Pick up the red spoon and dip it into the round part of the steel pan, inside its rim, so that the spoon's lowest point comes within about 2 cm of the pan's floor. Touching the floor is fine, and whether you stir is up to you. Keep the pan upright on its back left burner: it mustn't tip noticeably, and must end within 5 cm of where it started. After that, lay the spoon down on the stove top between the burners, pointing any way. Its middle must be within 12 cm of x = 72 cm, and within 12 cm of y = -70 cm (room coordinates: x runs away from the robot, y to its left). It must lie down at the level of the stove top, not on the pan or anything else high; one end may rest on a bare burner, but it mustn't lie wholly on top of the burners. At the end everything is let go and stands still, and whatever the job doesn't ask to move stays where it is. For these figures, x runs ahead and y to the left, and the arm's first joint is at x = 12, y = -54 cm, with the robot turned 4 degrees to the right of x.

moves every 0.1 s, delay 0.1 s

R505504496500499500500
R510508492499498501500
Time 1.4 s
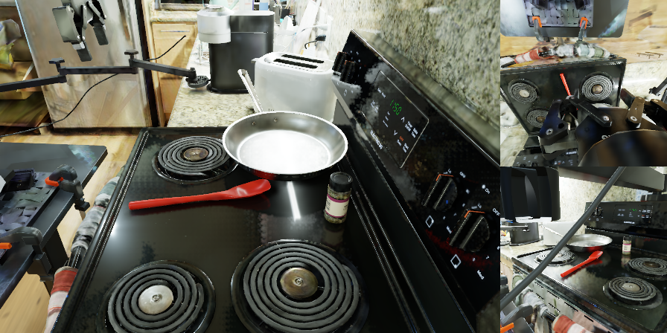C534 R423559438513599506506493600088e298477414

R520516485499496502490
R528522477498494502490
R532524474498494503492
R535526473497493503493
R537525473497493504493
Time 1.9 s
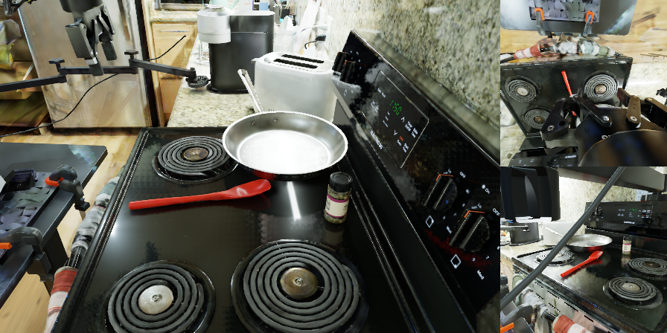C534 R430566432511599506501494600077e308472415

R538525473497493504494
R539526473497493504493
R540527472497492504493
R540528473497492503494
R540530473498492503493
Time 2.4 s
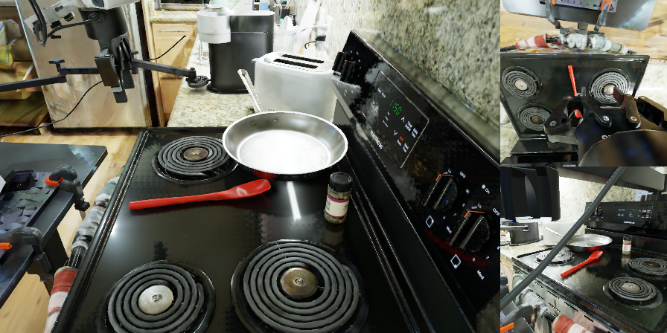C534 R441577423507600504494497600063e326465415

R539531473498492503493
R538532473497493503495
R537534474497493503494
R536536476497493503494
R535536477498493503500
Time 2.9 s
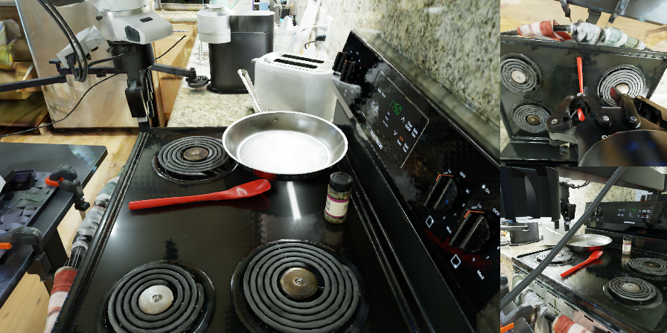C534 R452589415503600502487498599050e346464415

R527526482498495502500
R523525484498495501500
R520523486498496501500
R518521488498496500500
R516520488498496500500
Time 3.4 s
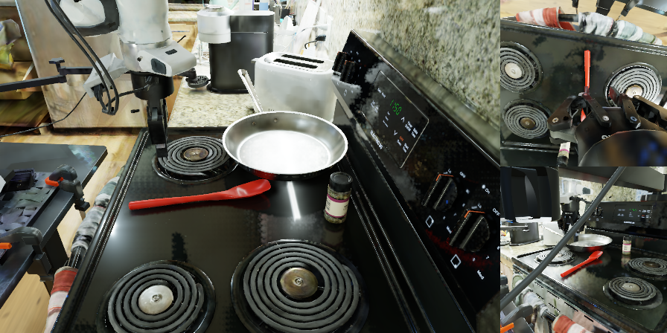C534 R458599411500600501483499599050e361465414

R515517489498497500500
R513513490499497500500
R511511491
R510509492
R509508493
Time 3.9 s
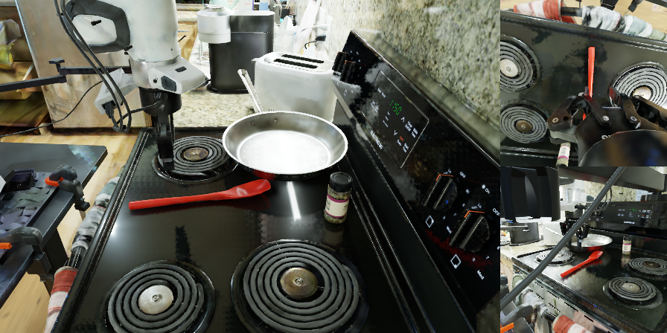C534 R460605409499600501482499598050e368467413

R508508494
R508508494
R507505494
R507503494
R507500495
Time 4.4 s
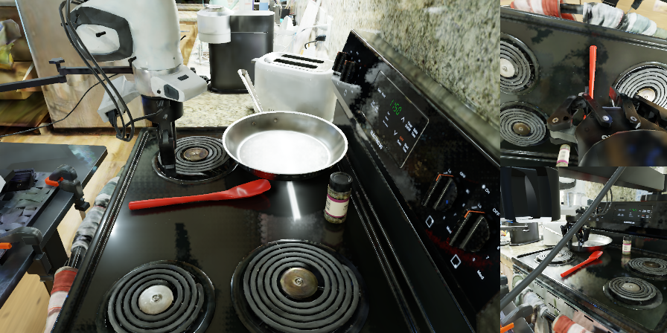C534 R460608409499600501482499598050e370468413

R507499495
R506498495
R506499495
R505499495
R503500496
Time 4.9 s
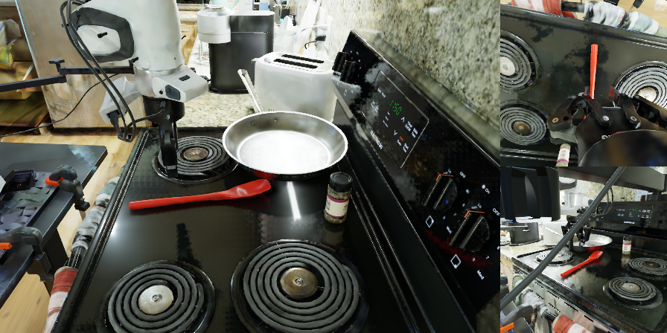C534 R462608408500600501481499598050e371468413

R502500498
hold
hold
hold
hold
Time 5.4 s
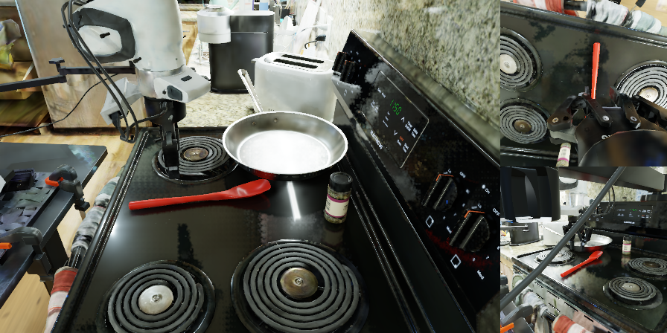C534 R462608408500600500480500598050e373469413

R499507501
R499514501
R498529501
R496541501
R495539501
R495540501500501501500
R496538500
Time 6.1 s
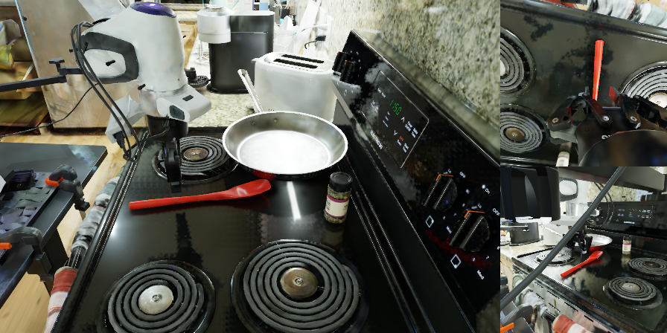C534 R462620408500600500480500598050e380472413

R497531500
R498526500
R500516500
R501508500
R502502500
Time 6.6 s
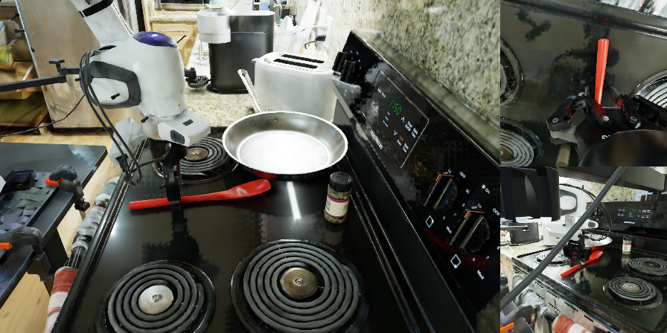C534 R461630408499600500480500598050e387476412

hold
hold
hold
hold
hold
R499500500500502500460
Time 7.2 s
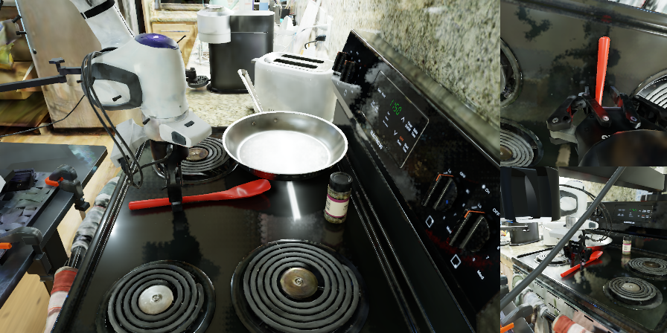C534 R462630408499600500480500598050e388477412

R499500501500501500460
R499500501500501500460
R499500501500501500463
R498500501500501500473
R498501502500500500482
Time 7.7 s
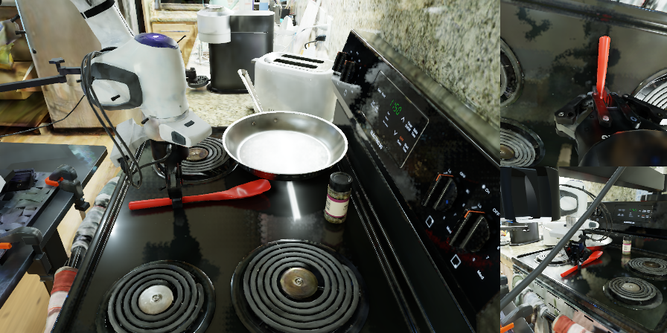C534 R462629407500600500481500598015e387476412

R498498492500500500486
R498495483500500500486
R499483471500500500486
R499471460
R499450465
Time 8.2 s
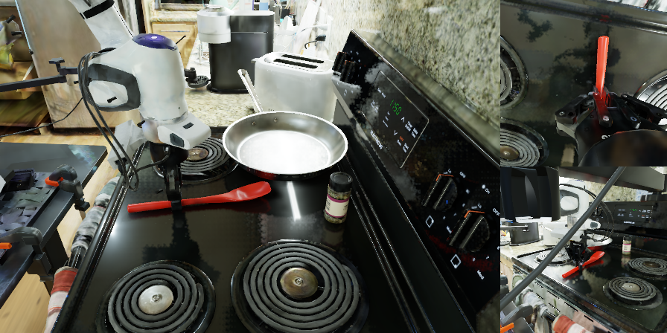C534 R462628402500600500483500599015e385475411

R499433476
R499431489
R497437496500497500490
R495458499500497500490
R494476499500497501490
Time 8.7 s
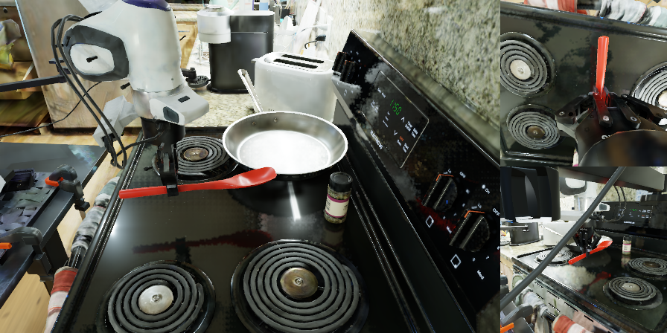C534 R464609395501600500484501599015e375470410

R493488499500497501490
R493494499500497502490
R493495499500497501490
R494494499500497501490
R495494499
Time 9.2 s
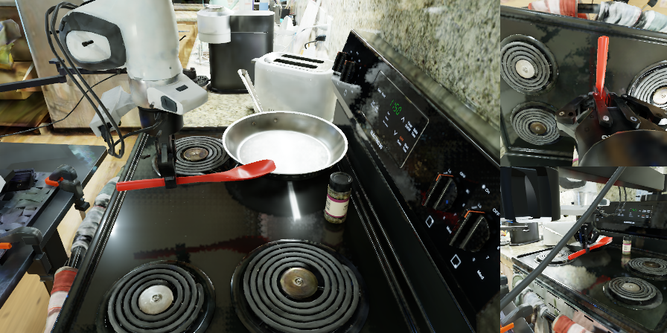C534 R463608396500600500483500599015e372469410

R496494499
R497495499
R498497499
hold
hold
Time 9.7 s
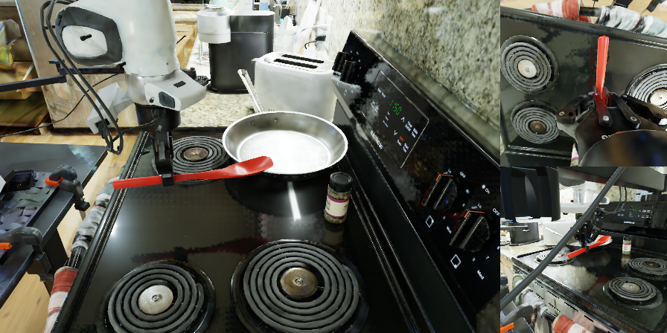C534 R462606395500600500481500598015e370468410

hold
R501501500
R502501500
R502501500
R502501500
R502501500
R502501500
R502501500
R502501500
R502501500
R502501500
R502501500
R502501500
R506498508499499503490
R510495515499497505490
R517491527498496509490
R523488536497495511490
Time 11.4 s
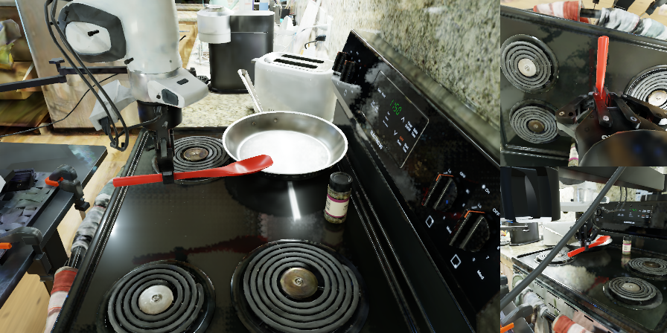C534 R463604398496600499478500598015e371469411

R527487542496495513490
R523492534496497510490
R523493533496497511490
R523493532496496512490
R525491536495495513490
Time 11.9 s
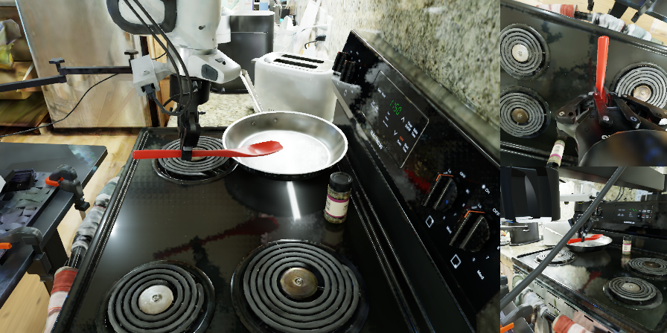C534 R470599411483598494470501595015e379472414

R524493532496496511490
R525498535496496511490
R526502536495496512490
R528504539495496513490
R530512541495496513490
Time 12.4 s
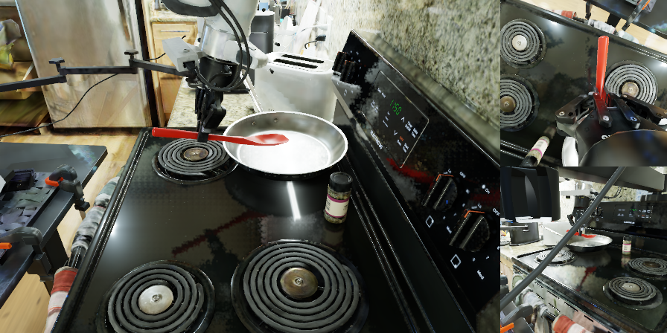C534 R477596423470595487462500593015e390479419

R531519542495496513490
R528522536495496511490
R525524530495497510490
R522524525496498508490
R516517517497500505490
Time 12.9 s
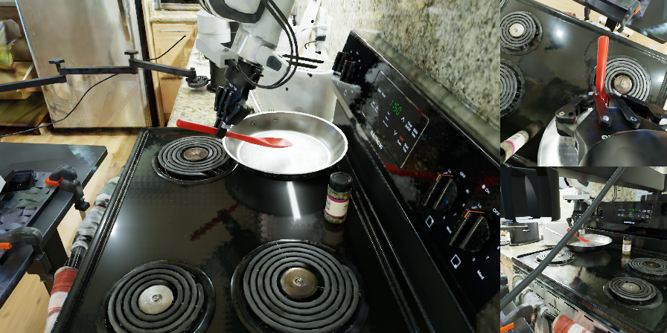C534 R484602435459589480456500590015e404491424

R512510511498501503490
R507503507
R504500506
R503500506
R501501506
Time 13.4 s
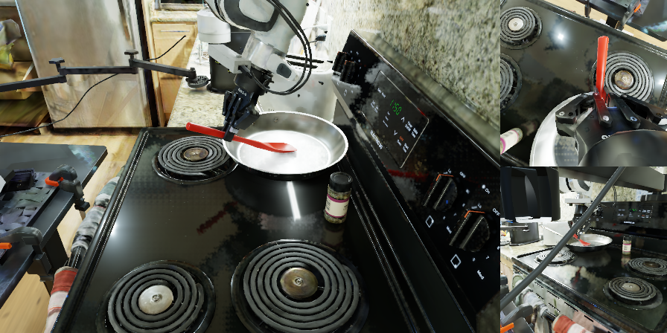C534 R487605436458588479456500590015e408497426

R499496500501501499490
R497491493502501497490
R493484478503502493490
R490478467505503489490
R485475461506503487490
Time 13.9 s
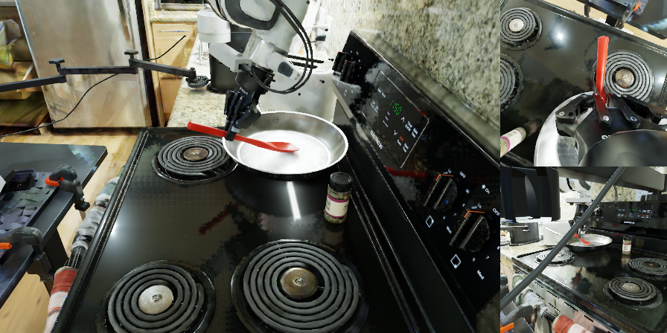C534 R489603433460590481458501591015e406495424

R480478455507502487490
R477484454507502487490
R475491453507502487490
R477495467506501490490
R478501468507501491490
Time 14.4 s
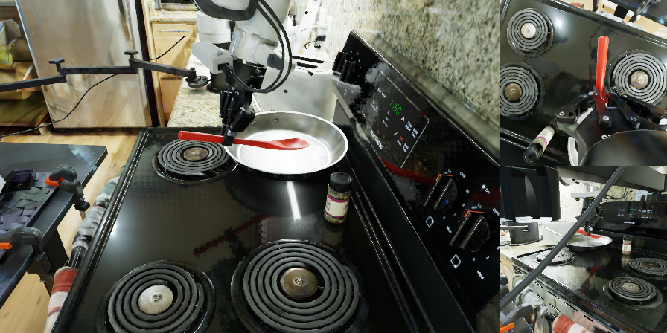C534 R487598415473595486463503593015e397484416

R481505468507501491490
R483509462507502490490
R484506470506502492490
R484507469506502492490
R486508469506502491490
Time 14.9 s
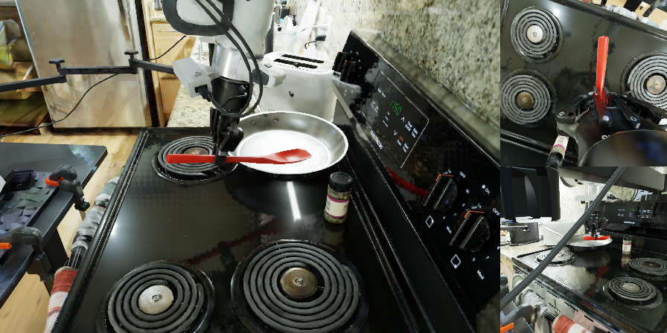C534 R485601402481598490466502594015e392480411

R486510464506502490490
R486517462506502490490
R486523463506502491490
R487525468505502491490
R489531475504502493490
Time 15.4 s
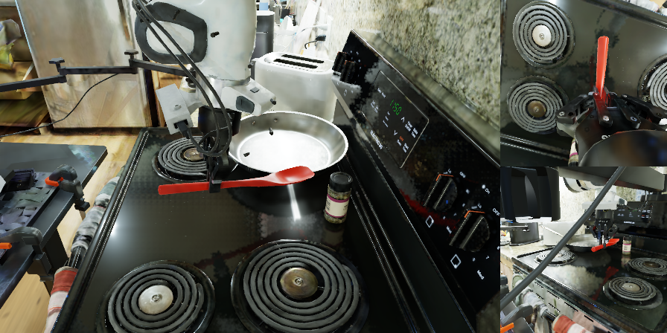C534 R483608388489599495470501595015e391480407

R491538481504501494490
R493538486503501495490
R495539490503500496490
R496538492502500497490
R497532495502500497490
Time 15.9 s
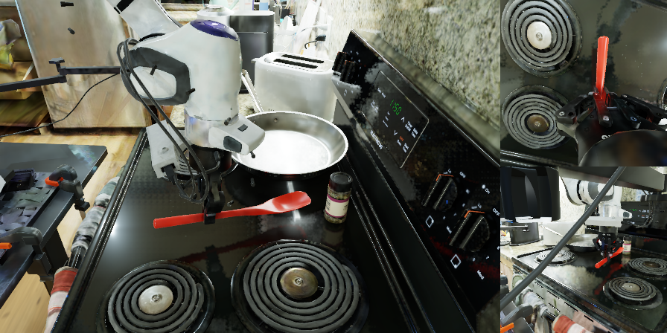C534 R481622383492600497471501596015e395483404

R497526496502500497490
R498515497502500497490
R499507496502500497490
R499503497502500497490
R499503497501500497490
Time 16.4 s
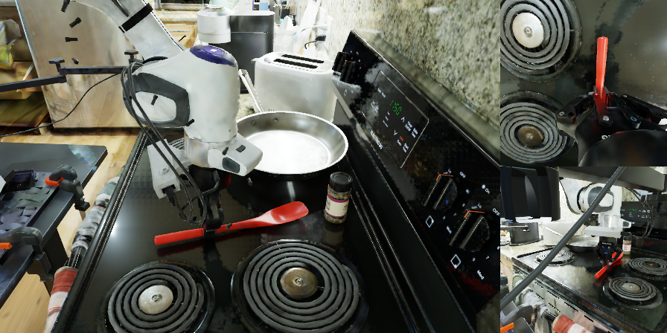C534 R481628382492600497471500596015e398486403

R499503497501500497490
R499503497501500497490
R498503497501499498538
R497501498501500499538
R497492499500500499537
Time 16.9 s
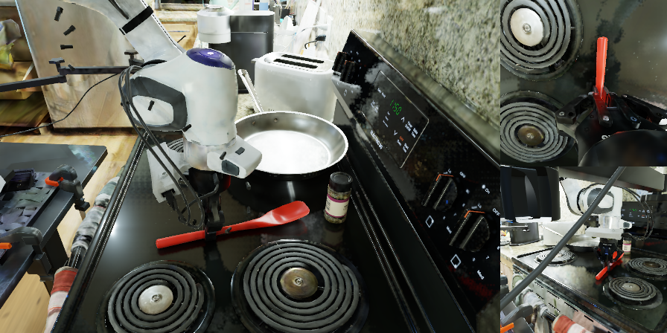C534 R482629382494600498471500596025e398486403

R497485500500500500527
R498465502500500500529
R499446503500499500520
R497431504500499501529
R496423505501500502520
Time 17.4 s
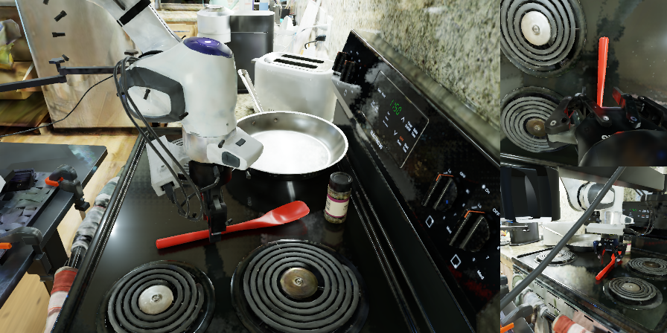C534 R484620381497600498471501596063e394483403

R494434506501500502525
R494448506501500502517
R493469506500499503508
R493485506500499503500
R494493505500500503500
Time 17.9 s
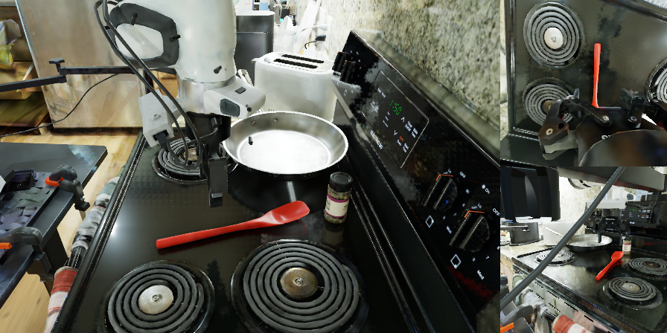C534 R484603381497600498471501596088e386476405

R494496504
R494496504
R494496504
R496495503
R498495502
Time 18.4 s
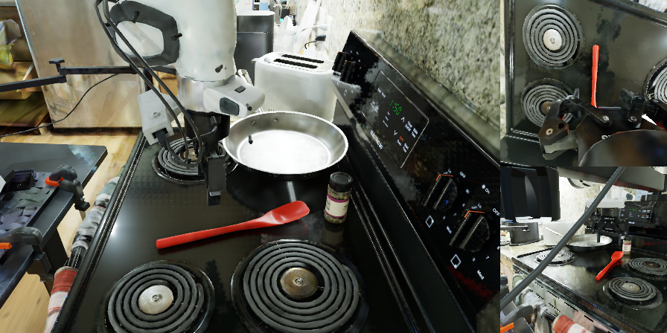C534 R482603382495600498471500596088e385476406

R500495501
R500496500
hold
hold
hold
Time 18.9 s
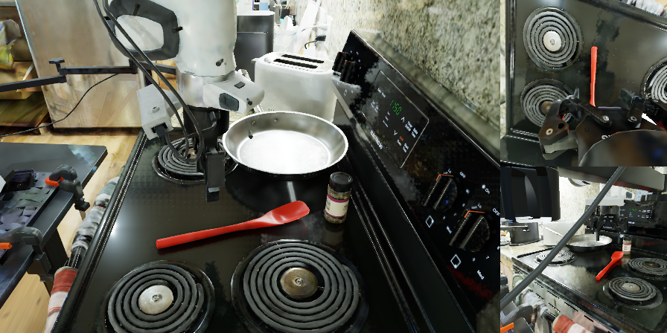C534 R482601382495600499471500596088e385475406

hold
hold
hold
hold
hold
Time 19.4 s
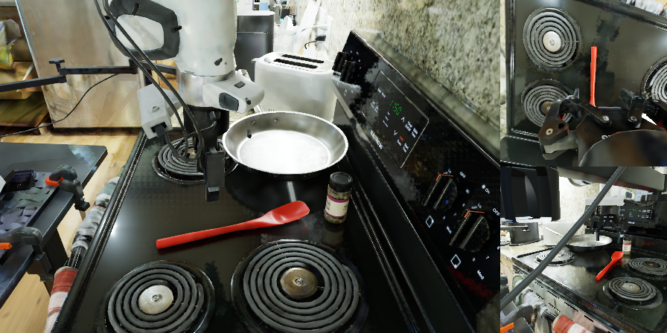C534 R482601382495600498471500596088e385475406

hold
hold
hold
hold
hold
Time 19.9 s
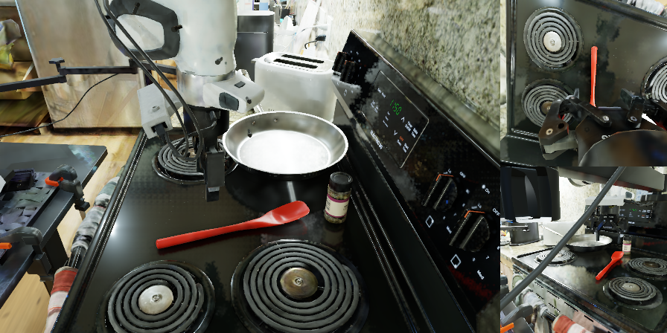C534 R482601382495600498471500596088e385475406

hold
hold
hold
hold
hold
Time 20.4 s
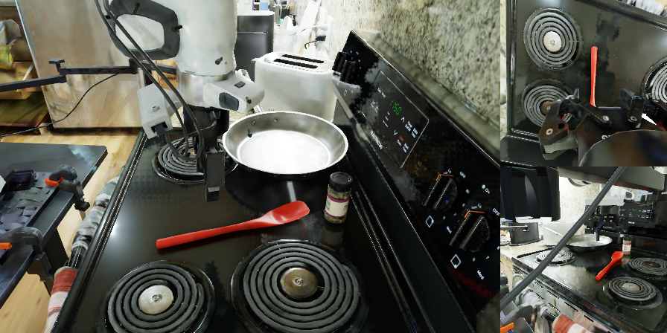C534 R482601382495600498471500596088e385475406

hold
hold
hold
hold
hold
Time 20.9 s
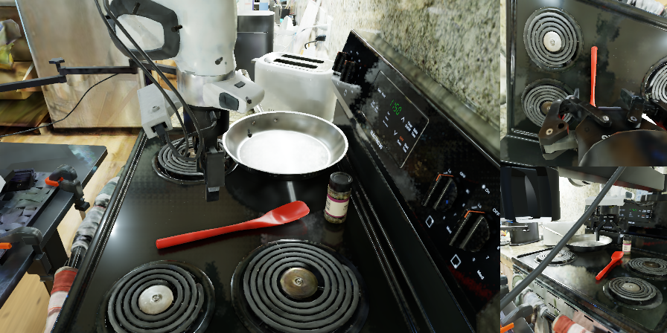C534 R482601382495600498471500596088e385475406

done
